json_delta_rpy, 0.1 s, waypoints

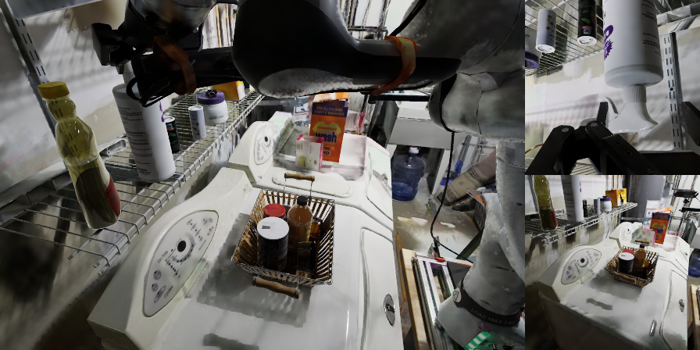R 735 149 563, 69 -47 -55, 56 83 1, 66. Camera 412 538 650, 24 -80 -54, -96 -29 0

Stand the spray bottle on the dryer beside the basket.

{"arm": {"position": {"x": 3.3, "y": -0.9, "z": -2.9}, "rotation": {"roll": 0.0, "pitch": 0.6, "yaw": -0.5}, "grip": 0.79}}
